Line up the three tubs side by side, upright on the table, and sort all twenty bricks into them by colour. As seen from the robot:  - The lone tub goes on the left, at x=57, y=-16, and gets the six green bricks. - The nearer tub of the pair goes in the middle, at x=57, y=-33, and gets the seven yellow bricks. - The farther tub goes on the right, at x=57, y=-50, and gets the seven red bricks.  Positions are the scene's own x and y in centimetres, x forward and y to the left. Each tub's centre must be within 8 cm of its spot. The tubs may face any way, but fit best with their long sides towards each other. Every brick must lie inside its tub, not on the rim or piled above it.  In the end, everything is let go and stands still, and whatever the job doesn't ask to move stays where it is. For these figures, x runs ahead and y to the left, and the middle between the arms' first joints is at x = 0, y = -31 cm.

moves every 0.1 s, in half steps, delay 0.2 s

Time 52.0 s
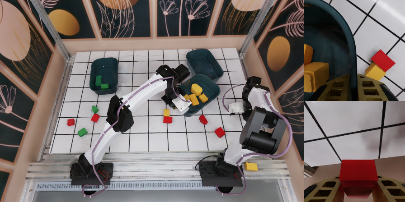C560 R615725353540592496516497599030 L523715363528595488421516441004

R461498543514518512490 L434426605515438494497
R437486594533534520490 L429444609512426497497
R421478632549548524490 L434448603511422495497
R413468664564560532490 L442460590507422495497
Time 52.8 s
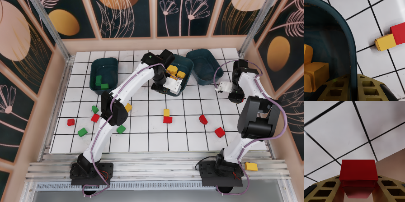C560 R600720381530594515543473586030 L508709385527596505463515408004

R413450680579576569490 L457478592516442484497
R411446680575574573490 L477488575522456483497
R409444682574570578490 L491514560522468483497
R410444686568564578490 L499536538521482487497
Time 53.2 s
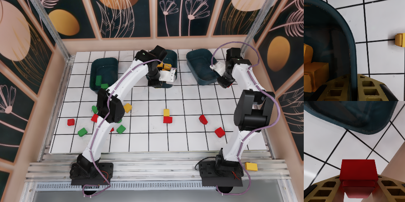C560 R588715404518592536577464553030 L501713396526596513493515401004

R410444690566558577490 L507536537523490487497
R418464687559548569490 L509528537525494487497
R424484683552540564490 L506522535523496489497
R443526662540528546490 L501512526517496492497
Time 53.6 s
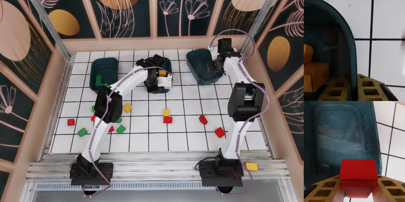C560 R576712428506583555597481518030 L498730396524596512501512401004

R459558644528518529490 L494516515510496497497
R471574612518508516490 L486512504504496500497
R477574593511504509490 L482518500502496502497
R483544573513502506490 L484508500502496502529
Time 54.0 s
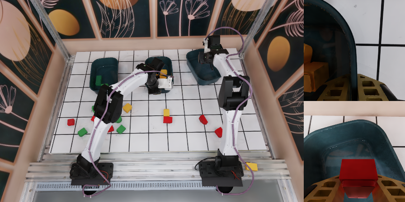C560 R567726451501578563600498501030 L500733398527595517502517401004

R486518564515500504490 L482500498500496504529
R489500544515500504514 L482460482498500502520
R492490537515500504512 L482420466498504502500
R499444508517502506511 L459388463500506504500
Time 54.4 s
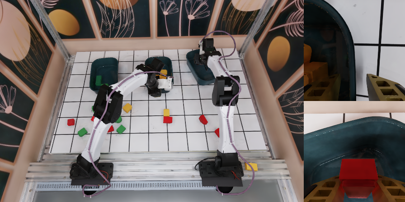C560 R565735458500577563600499501031 L500734398527595517502517402032

R503396488519502510500 L440356469506504503500
R518388429501520526500 L392366477509502507500
R532360395491538541500 L349396482508500515500
R534348383481566557500 L307440485501494524500
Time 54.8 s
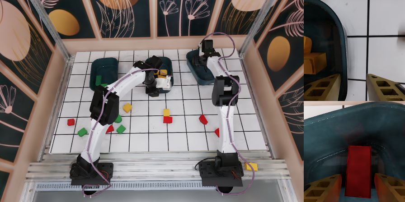C560 R565737454500580559600500500042 L496724394525596515499516401032

R538370383468588566500 L288478482496492533500
R536426383454604566500 L294496483494494535500
R530470380442612566500 L302498482496496535500
R526482380443612557500 L309492487498496531506
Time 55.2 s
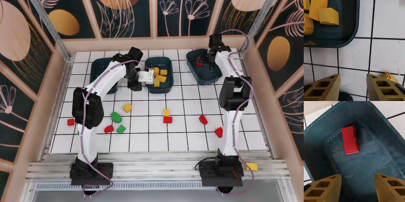C560 R569719438500587549593518469042 L470713395518597518504518402032

R526484386448614549500 L310488491499496526506
R532496395458598537500 L322496492501496522500
R535500405469582530500 L334504490500498520500
R527514428480552521500 L383520482500502514500
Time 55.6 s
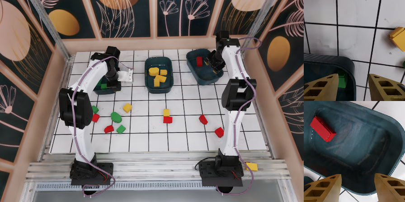C560 R574715423498596527559522422042 L442714396506598517508517402037

R518512449492530513500 L428530485499504510500
R508490481505514509500 L466518486501504506500
R502476500513508506500 L485502492505504505500
R502464514517506506500 L489494495504504503500
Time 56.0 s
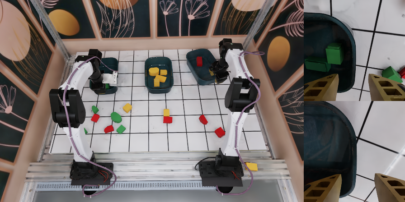C560 R578723410497600509535509407042 L423719395500599514510514401037

R502458518519504506500 L489496491504502503500
R502458516519504506500 L488496487
R502458516519504506500 L490496487
R504464514515504504500 L491492491
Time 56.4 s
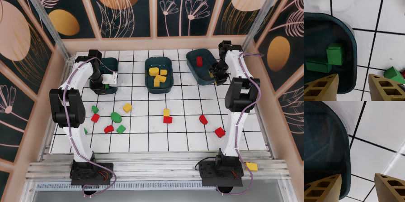C560 R577724409497600508534509406042 L423719396500599515509515402037

R505478509510504503500 L494486497
R502498504 L496490498
R500506502 L498498498
R498506500 L498504498
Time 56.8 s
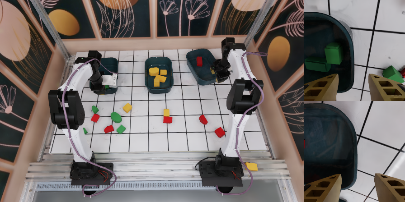C560 R578718411495599516532516407042 L423718394499599517508517402037

L498504498
L500504498
L500504498
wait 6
R499534512 L497524512502502500500
R499566524502498500500 L497546525506506499500
R495592525500496500500 L497570527504506500500
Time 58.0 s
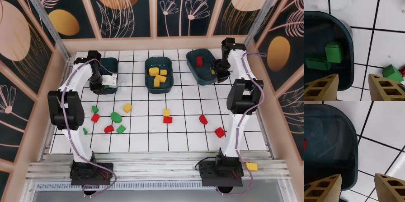C560 R578719411495599516532517407042 L423719394499599517508517402037

R492610521 L495584525
R492604513492496501500 L494584519498502498500
R493590507492498501500 L493576511496500498500
R494560499492498501468 L494548503494500499473
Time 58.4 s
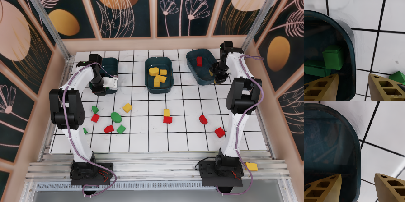C560 R578727413495598517532518407042 L422726396499598519506519402037

R493540491490498501468 L498528496492500499473
R493526491490498501474 L500516496494500499475
R493520491492498501490 L500510496494500499489
R497510492494498501500 L498508496494500501500
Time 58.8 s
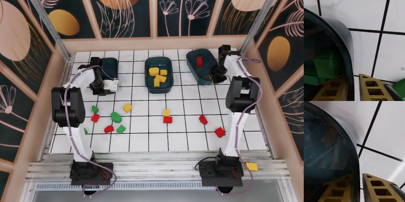C560 R578732413495599516532517407007 L422731396499598518506518402008

R501498494 L497506494494500501500
R501482492 L497490494494500501500
R499468492 L497476494492500501496
R496462500498498500497 L498468498494500499496
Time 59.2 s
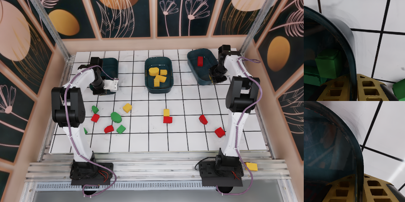C560 R578732413495599516532516407004 L422731396499598518506518402005

R497464506502498500497 L498464504498500500496
R497476504 L499472510
R498484502 L499478510
R498486502 L499480512
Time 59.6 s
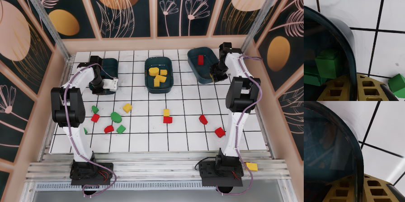C560 R578728413495599515532516406004 L422728395499599515506515401005

R498486504 L500480514
R499486506 L500480516
R499486506 L500480516
R499490506 L500484514
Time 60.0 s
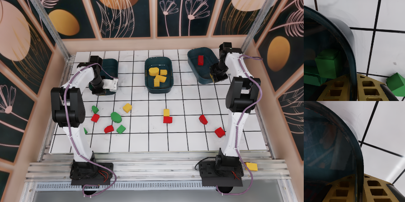C560 R578728413495599514532515406004 L422728394499599514506514401005

L499494506
hold
R500504498
hold
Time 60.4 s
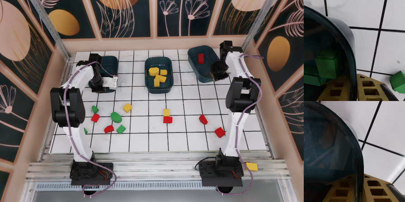C560 R578726413495599516532517407004 L422726396499599516506516402005

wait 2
R484498502506506497497 L518502500
R470492504511512495497 L538502497498498502496
R440492483512528497497 L572510493496498502496
R414480468514540496497 L600516492494500503496
R399464464518548498497 L620522493496502500496
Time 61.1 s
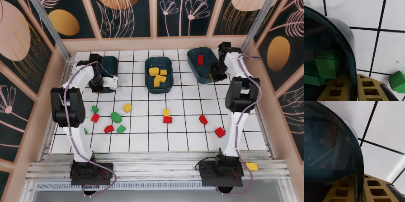C560 R576729412495599513530514406004 L423725396498599516506516402005

R395462462518552498497 L620528495
R408478469518548500497 L605530505500498498496
R420494471516544500497 L592528515506496497496
R443516479514532500497 L568546510506496499496
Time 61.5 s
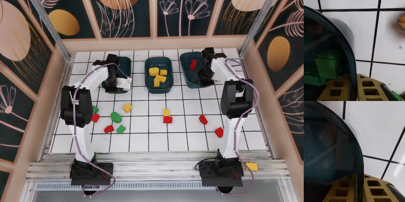C560 R557728403497599514516514402004 L442727396499599516500516401005

R460528489514522498497 L551562506504496500496
R484532498514514496497 L531564504
R495536495508508497497 L514564496498496502496
R500536486500506498497 L505560487494496503496
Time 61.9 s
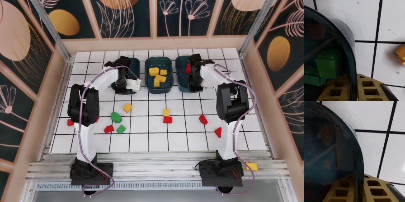C560 R547732398499599516505516401004 L452730396500599517499517401005

R502540482494506497497 L502562482490498503496
R502530482494506497529 L502554482490498503528
R502522482494506497529 L502544482490498503528
R505480471494504499520 L495490472492496501520
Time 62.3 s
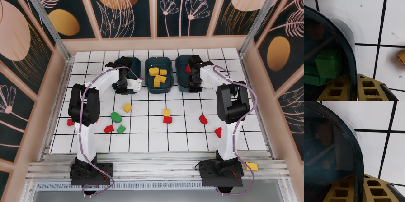C560 R546732398499598518504518402008 L453731397500598518500518402008

R508440463494504501500 L488432465496492498500
R509410455494500501500 L483400456497482494500
R510384450498496502500 L482372450501472490500
R529402420494488503500 L455398425496440482500
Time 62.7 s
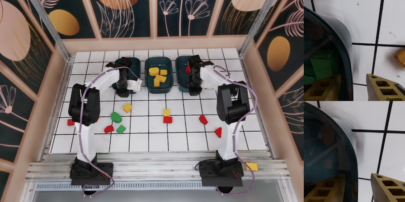C560 R547731397500599517503517401032 L452730395499599516501516401031

R550438385486480500500 L427444398487410475500
R570482344475466497512 L411494378475386473509
R585512320469456494512 L412522372468374472509
R586526316467448492518 L427528382471370473513
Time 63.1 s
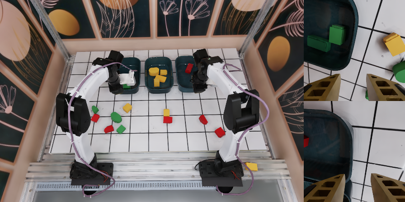C560 R550715389497598520509520402035 L444712388501598521529520407033

R581528323469442492513 L434524385473366475509
R578532331471442493519 L436520389475364477513
R580536333471444493513 L436518389475362479509
R576544346475456495506 L436522391474364485505
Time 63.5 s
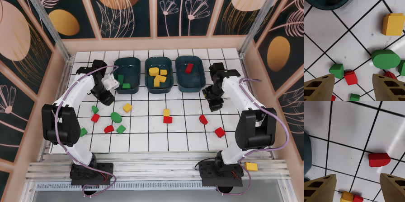C560 R564717365498600507530507405059 L429715373500599511581506441050

R569550359479466496500 L437526393474368489500
R545556392482478500500 L433530393475374491500
R525560420484488500500 L426534392475378495500
R509544455490492499500 L422540393479396496500
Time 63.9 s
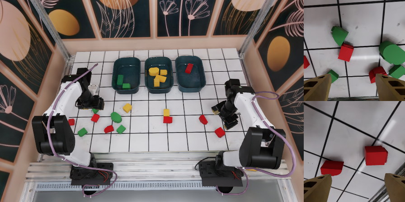C560 R576722344499600498546499411068 L415716360500600504600500503056

R505528473496494498500 L422548393484412498500
R506514487 L451556411486444498500
R506512485 L476558436490470497500
R504512483 L496544468494490499500
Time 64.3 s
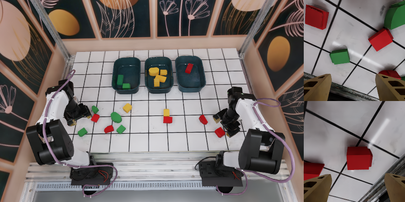C560 R577727338498600493550495414068 L401722345502600496584501554056

R504512481 L502528484
R504508485 L503516490
R505504491 L505516487
R503502496 L506516483
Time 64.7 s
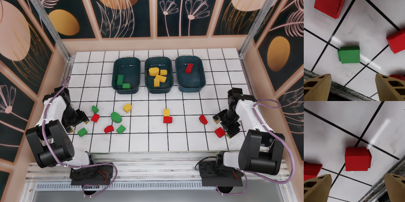C560 R577728337498600493551495414068 L399726341503600494580501560056

R504502498 L506516483
L506512483
L503506490
L502502496
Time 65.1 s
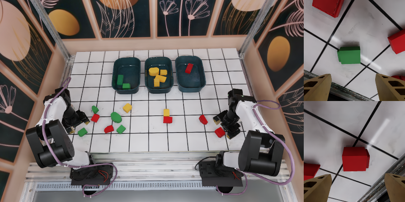C560 R577729336498600493550495414068 L399728340503600493580502560056

hold
hold
hold
hold
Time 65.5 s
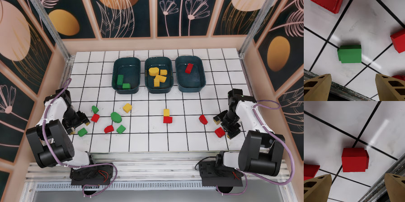C560 R578729336499600493550495414068 L399728340503600492580502560056

R499516510506504499500 L489516511511498505512
R501532522514506498500 L477536525519494508512
R500546520516506498500 L474554521521492508507
R498548520516506498500 L474562521521492509500
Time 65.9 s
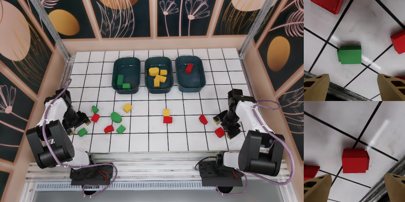C560 R578730337499600494550495414068 L399730340503600494579501561065

R498538516514506498500 L484552516517496508500
R498530514512506499500 L488540516515498506500
R497522512508504499500 L490524515511500505500
R497518508506504499500 L491518511508500503500
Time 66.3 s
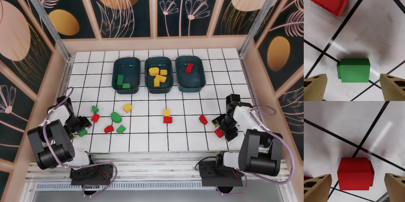C560 R578738336500600498550498413068 L397739339500600500577500564068

R497510504504504500460 L497512504504500502460
R496506498500504500460 L498508500500500500460
R497492492496504500460 L501494494496500498460
R496482484492504501460 L505484487494500497460
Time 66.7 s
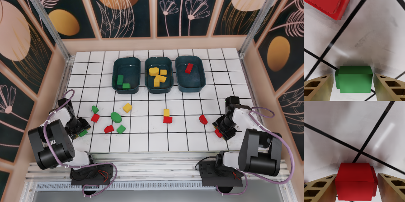C560 R578740337500600500549500413045 L397742339499600503577499564046

R493450493492504501460 L508454499492498497460
R490420503492504501460 L511422511492498497460
R489404542500504500490 L513404557500500500490
R486406564502502500490 L517404587504504502490
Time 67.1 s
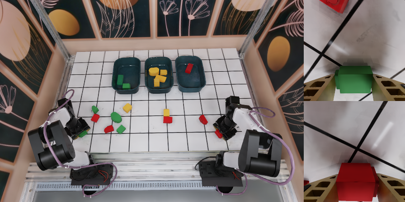C560 R578737336500600498549499413042 L397739338500600501576499565042

R485440540 L519438560
R487474512490502503490 L513476523492500497490
R490498483484504504490 L511504489485498496490
R492500483486504504490 L508506487487498495490
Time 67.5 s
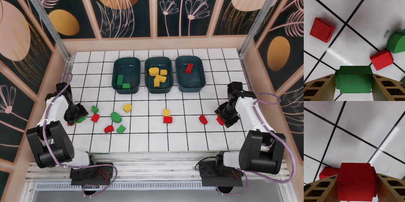C560 R578724347501600506549505413042 L398725352497600509577496564042

R491500489488504503490 L505506493490500497490
R491498493490504503490 L503504496492500497490
R493498495494502501490 L504502500494502499490
R494496499 L502498504
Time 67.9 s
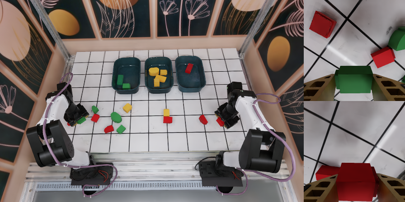C560 R577724346501600502548501413042 L399726350498600505576498565042

R496496498 L501496506
R498496500 L498498502
L498500500
hold
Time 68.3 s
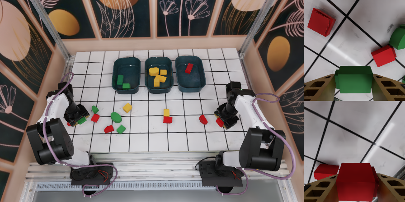C560 R577724345500600500548499412042 L399726350499600503576499564042

hold
R495480505498502502490 L510480503496498498490
R489460507494506503490 L521460504494498497490
R471444558502510504490 L552444546500518496490
R454446598511514507490 L576442579505538495490
